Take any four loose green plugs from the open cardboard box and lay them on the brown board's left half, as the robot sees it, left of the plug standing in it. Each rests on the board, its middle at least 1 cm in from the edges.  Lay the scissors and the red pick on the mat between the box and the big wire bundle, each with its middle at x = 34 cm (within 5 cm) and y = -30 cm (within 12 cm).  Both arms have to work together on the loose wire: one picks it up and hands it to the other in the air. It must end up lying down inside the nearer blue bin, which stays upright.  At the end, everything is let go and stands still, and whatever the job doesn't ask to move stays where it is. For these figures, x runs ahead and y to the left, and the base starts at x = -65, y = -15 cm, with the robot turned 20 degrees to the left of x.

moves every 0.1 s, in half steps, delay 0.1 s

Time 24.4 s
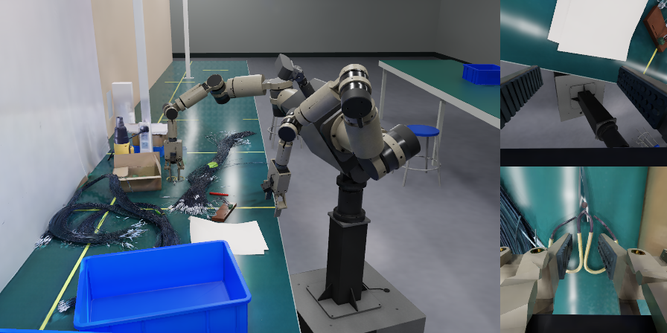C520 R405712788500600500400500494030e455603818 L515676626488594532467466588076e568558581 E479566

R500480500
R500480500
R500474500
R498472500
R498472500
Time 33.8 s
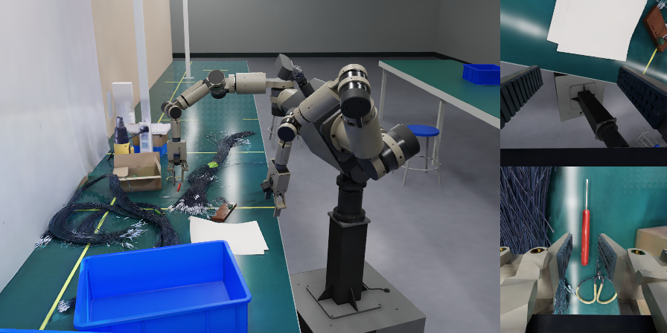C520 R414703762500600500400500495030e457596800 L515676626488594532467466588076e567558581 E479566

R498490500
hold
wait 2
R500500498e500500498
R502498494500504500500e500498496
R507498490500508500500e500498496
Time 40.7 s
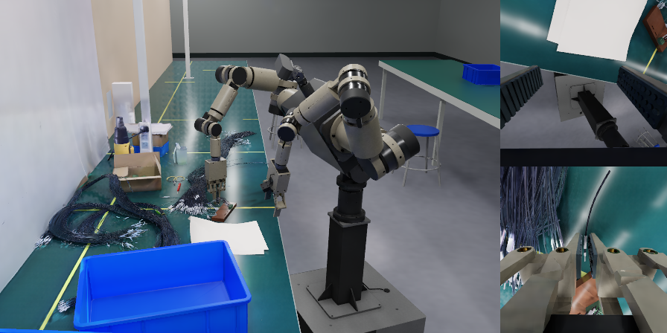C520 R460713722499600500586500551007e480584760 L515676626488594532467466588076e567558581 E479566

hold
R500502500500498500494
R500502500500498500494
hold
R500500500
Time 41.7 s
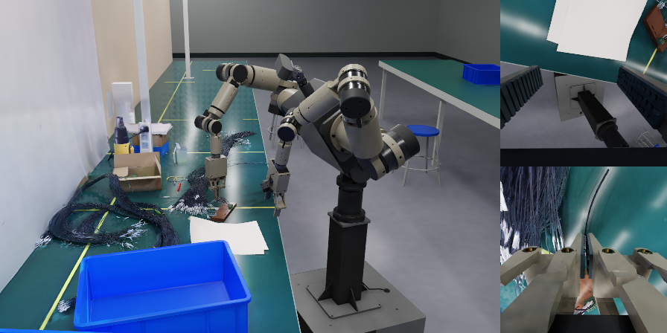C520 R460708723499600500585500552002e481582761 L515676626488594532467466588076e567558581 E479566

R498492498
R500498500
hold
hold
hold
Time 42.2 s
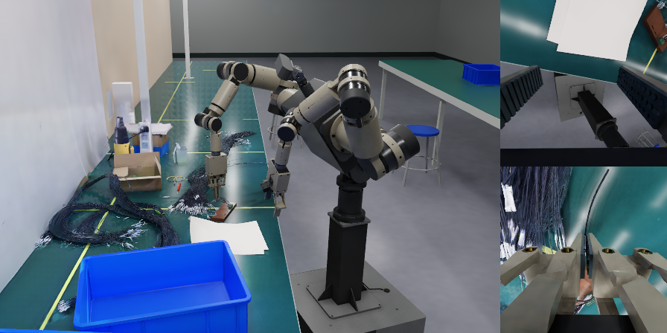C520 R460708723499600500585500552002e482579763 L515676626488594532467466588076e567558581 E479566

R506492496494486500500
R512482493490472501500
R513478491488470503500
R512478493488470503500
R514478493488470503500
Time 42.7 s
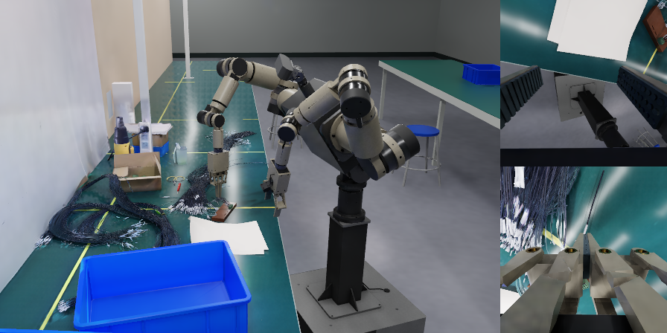C520 R463703721498599490569509572000e480575769 L515676626488594532467466588076e567558581 E479566

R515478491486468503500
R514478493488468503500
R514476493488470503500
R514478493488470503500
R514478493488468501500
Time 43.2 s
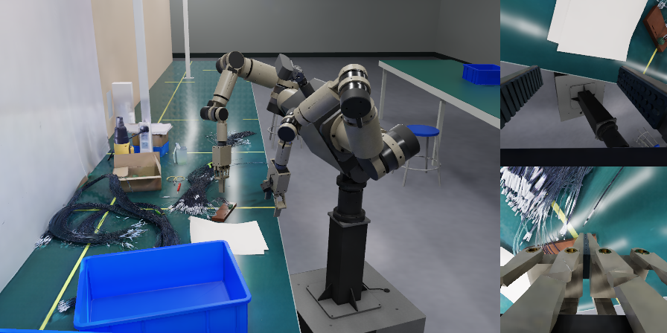C520 R467698719500598479546519587000e476572778 L515676626488594532467466588076e567558581 E479566

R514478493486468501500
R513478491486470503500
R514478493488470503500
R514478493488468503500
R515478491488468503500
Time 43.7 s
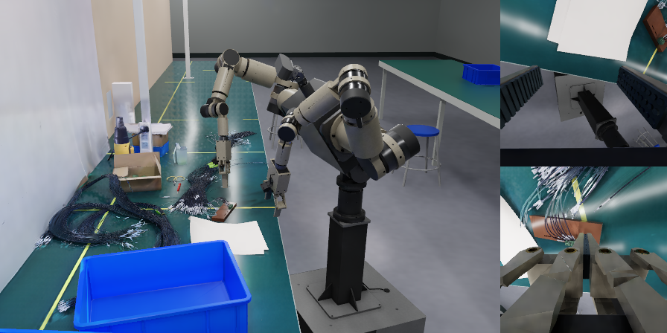C520 R471691716505594468517531594000e471572789 L515676626488594532467466588076e567558581 E479566

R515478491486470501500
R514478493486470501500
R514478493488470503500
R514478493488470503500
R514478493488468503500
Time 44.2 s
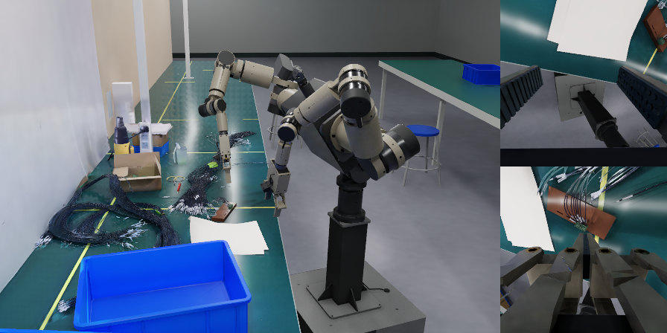C520 R475685714514590459487542590000e466576799 L515676626488594532467466588076e567558581 E479566

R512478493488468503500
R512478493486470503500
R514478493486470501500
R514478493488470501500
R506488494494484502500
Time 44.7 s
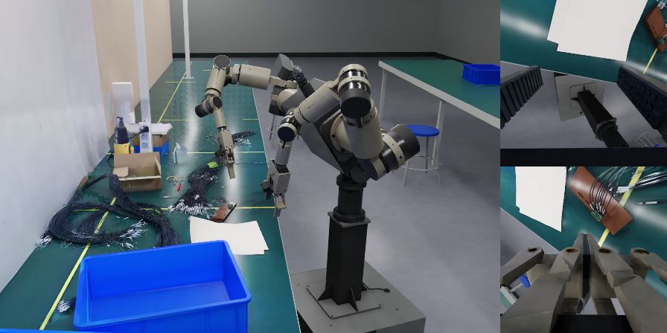C520 R479679713525585454460552576000e462581806 L515676626488594532467466588076e567558581 E479566

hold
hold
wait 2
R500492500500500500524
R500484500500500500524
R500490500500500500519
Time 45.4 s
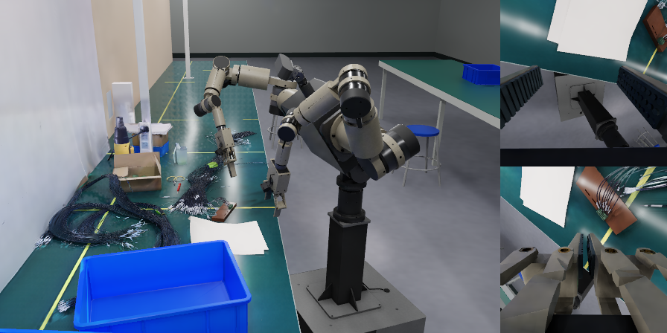C520 R479677712525585454459552575022e462582807 L515676626488594532467466588076e567558581 E479566

hold
hold
hold
R500502500502502500500e500500498
R504512502506508494500e503498488
R508524506515516489500e503494474
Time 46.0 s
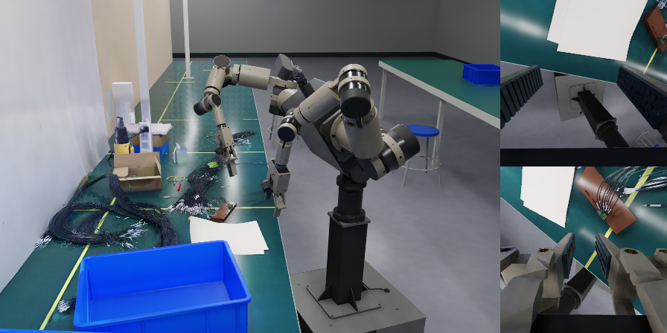C520 R479679713526586456465550579024e463580803 L515676626488594532467466588076e567558581 E479566

R507536510523526487500e506494462
R507544514527534485500e510492452
R505550518531540484500e515490443
R499552520535546486500e519492437
R493552524539550490500e524492431
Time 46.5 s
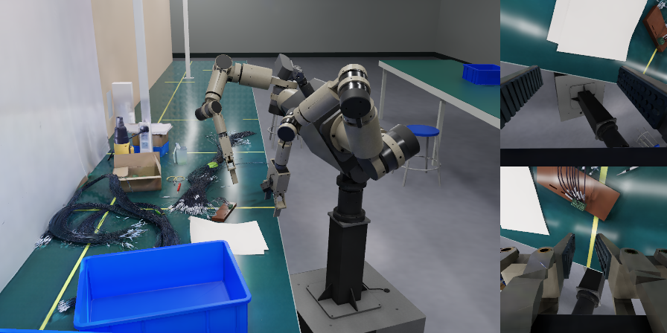C520 R480692717525593473505527596024e467579790 L515676626488594532467466588076e567558581 E479566

R485550523538554494500e528492429
R477546523534556498500e534492430
R469538520532556502500e538494432
R461532518530558508500e539496434
R457524514525554511500e541498440
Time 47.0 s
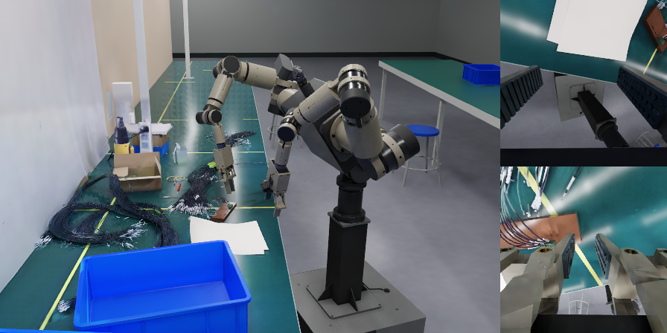C520 R472702722515598491557500582024e476577773 L515676626488594532467466588076e567558581 E479566

R457516510521550511500e539500446
R458508504515546513500e539500452
R460504500511540515500e536500460
R466500498509532512500e530502467
R476498499506522508500e521502479
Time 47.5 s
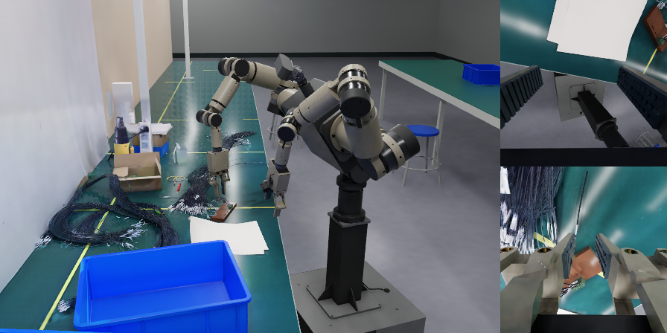C520 R462704723502600499584499555024e484577762 L515676626488594532467466588076e567558581 E479566

R484498499504512506500e513500489
R494500500e504500496
hold
hold
hold
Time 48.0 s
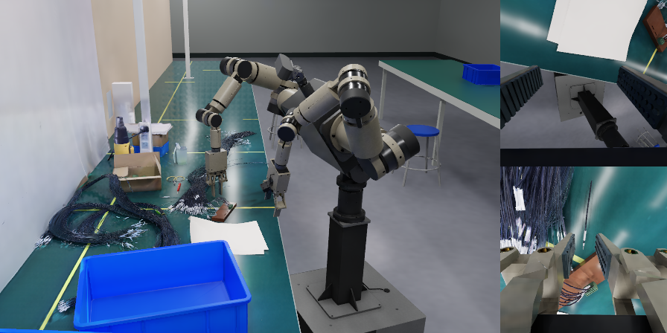C520 R461703723500600500585500552024e485578760 L515676626488594532467466588076e567558581 E479566

hold
R500512500500496500485
R500522500500492500485
R502522500500492500490
R502520500500494500500
R502516502500496500500
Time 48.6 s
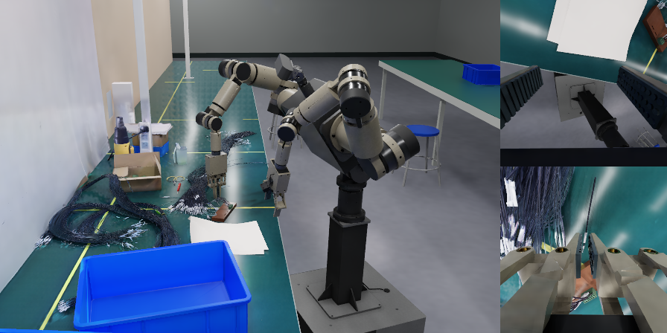C520 R461708723500600500583500557007e484580759 L515676626488594532467466588076e567558581 E479566

R500516502
R500516500
R500514500
R500510500
R500508500
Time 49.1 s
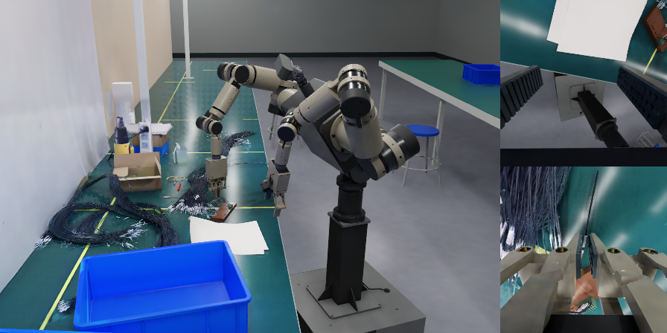C520 R461712723500600500582500557007e483583759 L515676626488594532467466588076e567558581 E479566

R500508500e488506507
R500506502e488506507
hold
R500502500
hold
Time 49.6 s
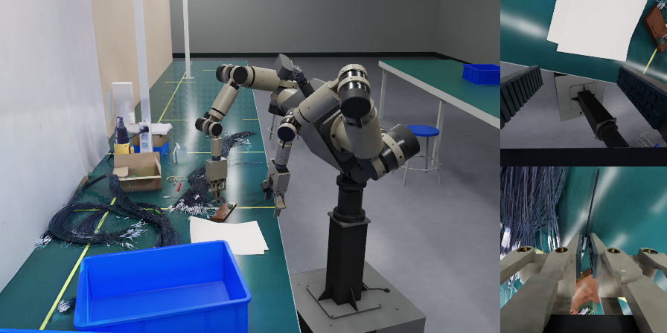C520 R461713723500600500582500557007e481584760 L515676626488594532467466588076e567558581 E479566

hold
hold
R500500500500500500493
R500500500500500500493
hold
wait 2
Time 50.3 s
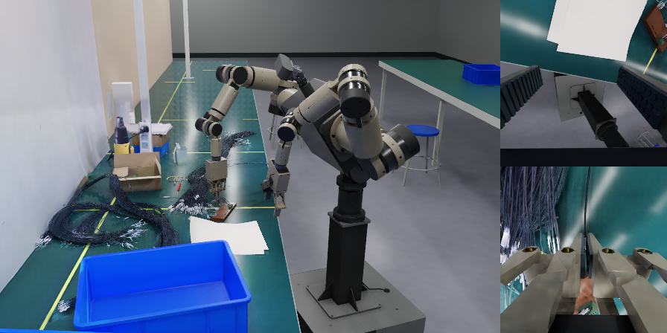C520 R461712723500600500582500557002e482583760 L515676626488594532467466588076e567558581 E479566

R500488500
R500476500
R500472500
R500480500
R500492498
hold
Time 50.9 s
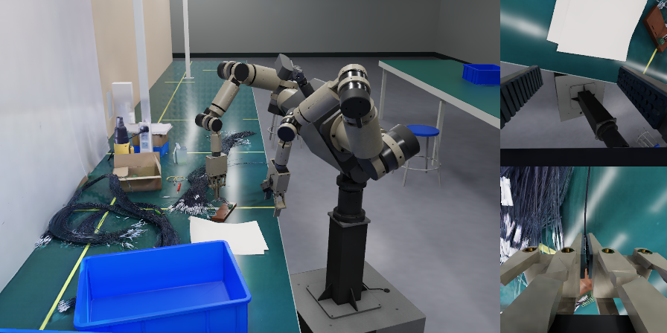C520 R461708723500600500582500557002e482580761 L515676626488594532467466588076e567558581 E479566

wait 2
R502496498498494500500
R502494498498490500500
R504492498498486500500
R508488496496480500500
R510484493494474500500
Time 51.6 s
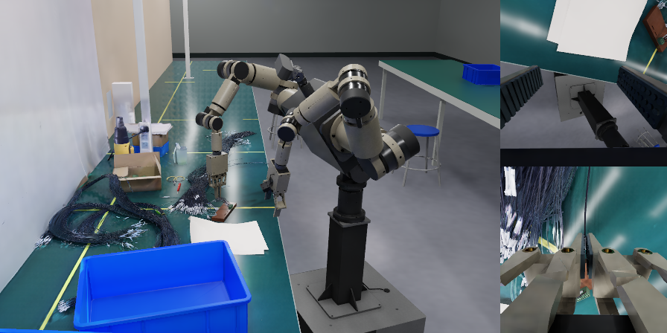C520 R462706722500600498575501566002e482579763 L515676626488594532467466588076e567558581 E479566

R510482493494470502500
R510480493494470502500
R512480493494468500500
R512480493492468500500
R512480493492470502500
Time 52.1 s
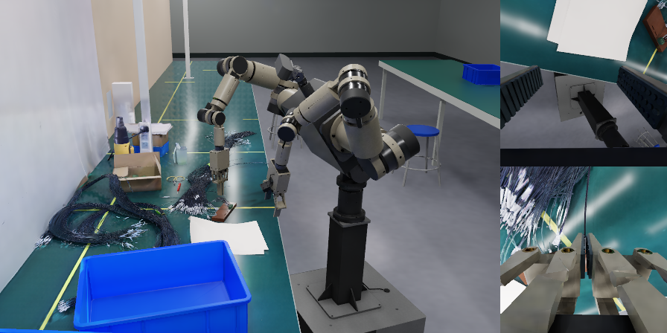C520 R465701720501600492551507586002e481575768 L515676626488594532467466588076e567558581 E479566

R512480493494468502500
R512480493494468500500
R512480493494468500500
R510480495494468502500
R510480493492470502500
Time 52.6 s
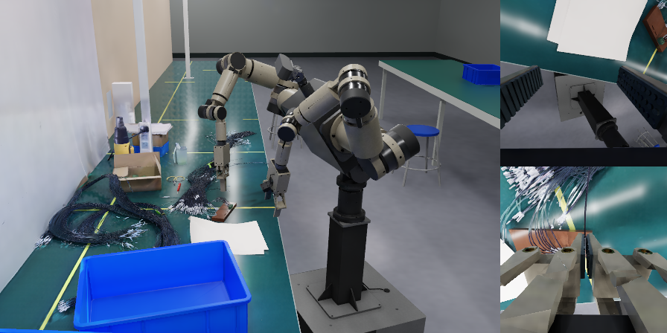C520 R469695718504599486519513597002e478572774 L515676626488594532467466588076e567558581 E479566

R512480493492470500500
R512480493494468500500
R512480493494468500500
R512480493494468500500
R512480493494468502500
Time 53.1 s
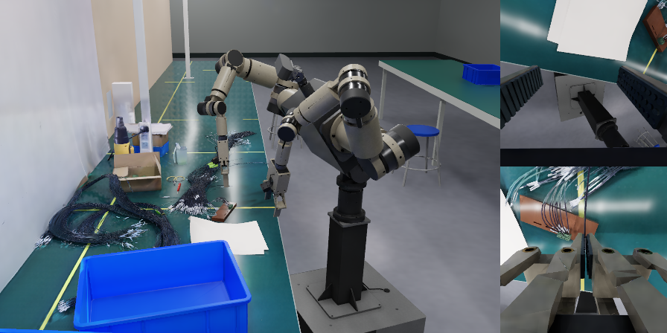C520 R472690717508598482492518598002e476571779 L515676626488594532467466588076e567558581 E479566

R512480493492468502500
R512480493492468500500
R512480493494470500500
R512480493494470502500
R512480493494468502500
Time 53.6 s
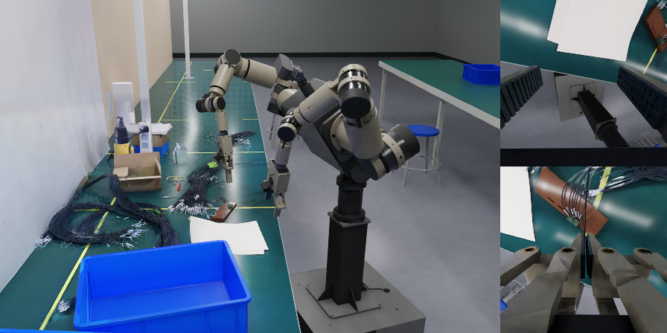C520 R475685715513597479462524589002e473571784 L515676626488594532467466588076e567558581 E479566

R512482493494468500500
R510482493494468500500
R510480495492468500500
R510484495494474500500
R508486494496480500500
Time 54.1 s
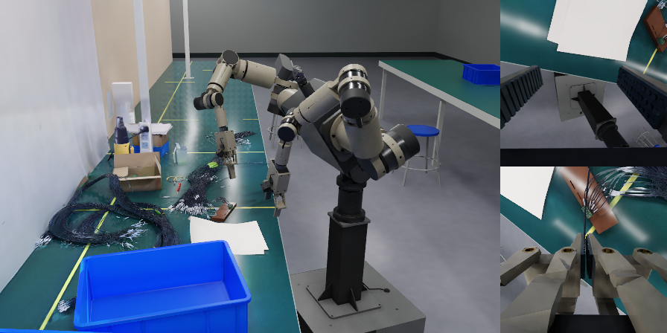C520 R479680713520596478437529572002e471573786 L515676626488594532467466588076e567558581 E479566

R504492496498490500500
hold
hold
hold
L490502507e490506501
L463510526504498502500e470518506
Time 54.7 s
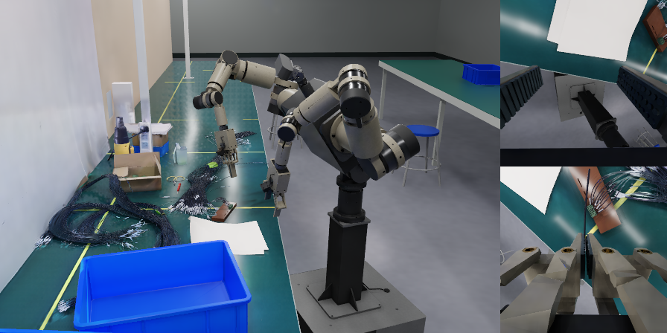C520 R479679713520596479435530570002e471573786 L512676628487594533467465588076e563562582 E479566

L431520552510494507500e447534513
L409526583516492507500e427550520
L397530619522490507500e414570527
L395532650530488506500e410588535
L406526677538486502500e412602539
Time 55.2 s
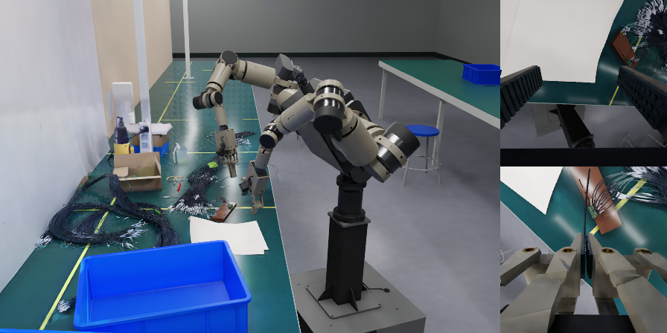C520 R479679712521596479434530569002e470573786 L486682658476583550461445574076e547578588 E479566

L423516686544484499500e423608542
L437504685548482495500e437612544
L450494665547480491500e453606543
L462488636541482490500e468590540
L476490597531486490500e480568531
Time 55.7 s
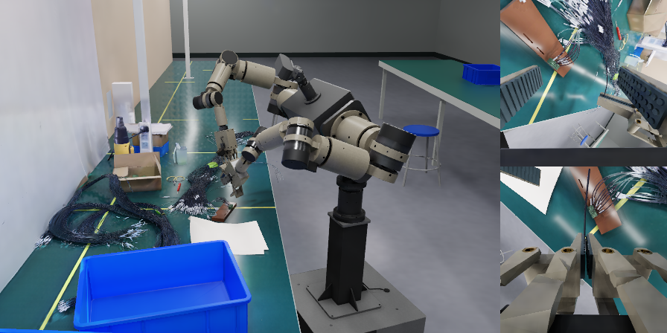C520 R479679712520596479435530570002e471573786 L470681701469559574448424539076e533601598 E479566

L487492555520490493500e491542520
L497498520508496498500e498514506
hold
hold
hold
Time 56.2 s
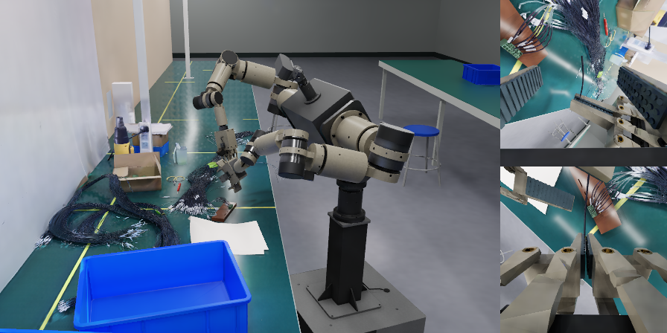C520 R479679712520596479435530570002e471573786 L469680706468555577445423532076e531607601 E479566

hold
L498498500500500500460
L496494502500500500460
L496496502500500500460
L498498500500500500460
L500500500500500498467
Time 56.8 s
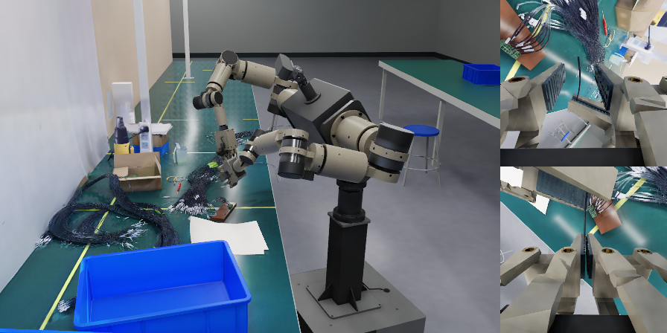C520 R479679712520596479435530570002e471573786 L469680706468555577445423533011e531607601 E479566

L500500500500500498481
hold
hold
hold
R500502500500500500514
R500502500500500500512
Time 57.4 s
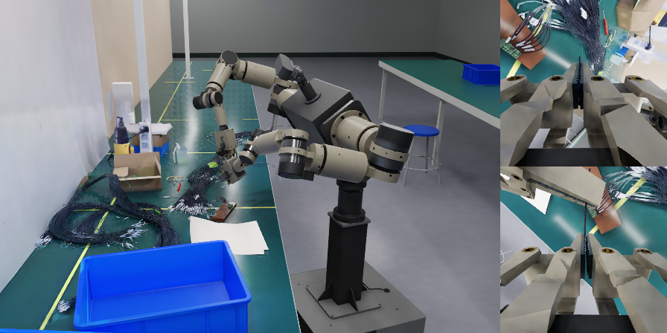C520 R479679712520596478435530570003e471573786 L469680706469555577445423533000e531607601 E479566

R500500500500500500509
hold
hold
hold
R498488502500500500522
R496478506500500500522
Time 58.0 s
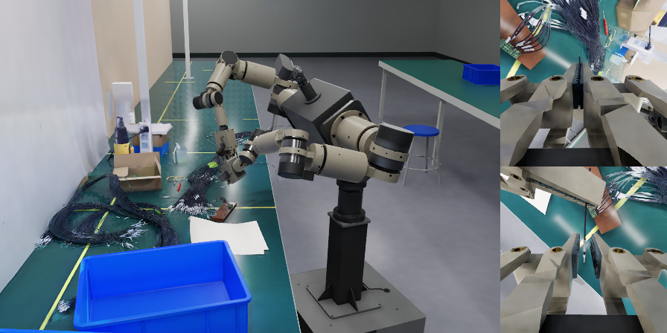C520 R479678713521596479435530570026e471572787 L469680706469555577445423533000e531607601 E479566

R496486502500500502514
R496484502
R496476506
R496484502
R498496500
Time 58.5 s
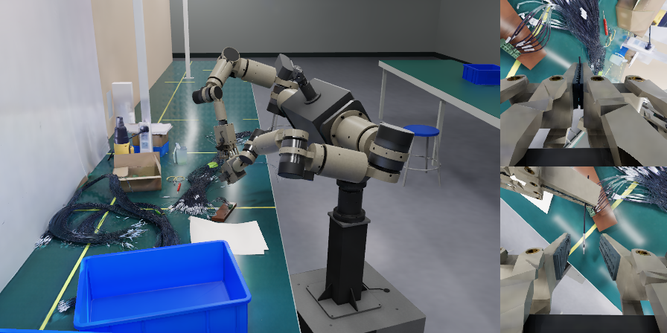C520 R478673714520596479434529570034e472570788 L469680706469555577445423533000e531607600 E479566

hold
hold
L483498479496498504500e502496494
L438494418487496511500e506488472
L389486334475490521500e513482445
L361474252465484526500e522476419
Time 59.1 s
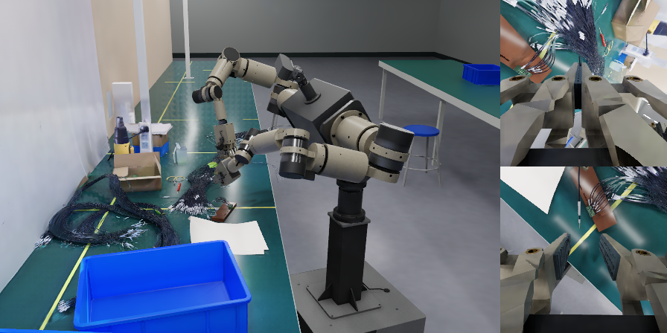C520 R478673714520596479435529570034e472570788 L452678680458562567452423541000e533604593 E479566

L366464187459482524500e533474408
L426474302475488513500e523484443
L449468279473484511500e529484439
L461456149457478510500e551478411
L484468273476484505500e535486444
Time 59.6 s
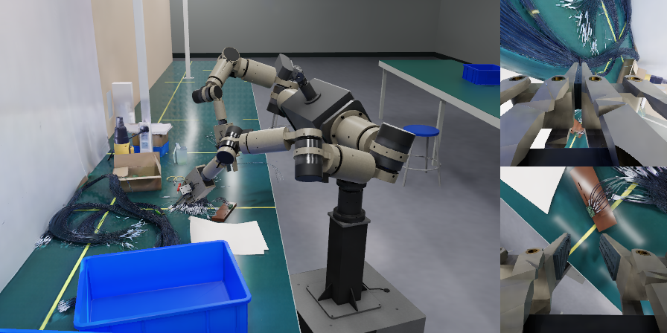C520 R478673714520596479435529570034e472570788 L434669610443573539453433558000e541600575 E479566

L515472288478484501500e537490450
L554466191466480496500e556490429
L580466202472478492500e560492431
L584478280482482493500e549494448
L557488375490488495500e534496468
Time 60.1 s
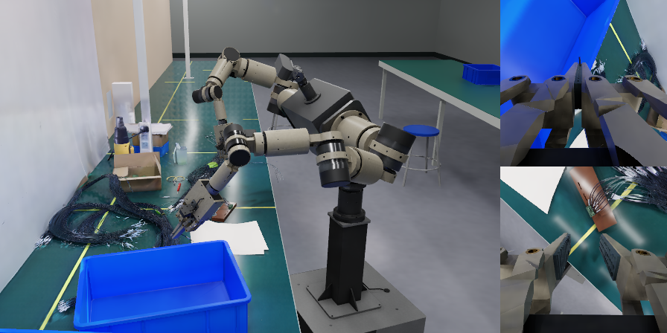C520 R478673714520596479434529570034e472570788 L449662545442581512441449562000e552597560 E479566

L520494459e513498489
L502500494
L500500500
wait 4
L498528498496498494500e488508507
L498594492487490481500e456532531
